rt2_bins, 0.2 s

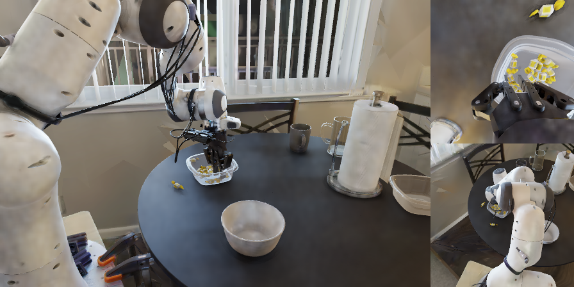R 574 259 25, 0 -15 -99, -11 98 -15, 34. Camera 46 -503 541, 51 76 -39, 83 -56 0

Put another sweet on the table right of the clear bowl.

0 128 128 128 128 128 128 159
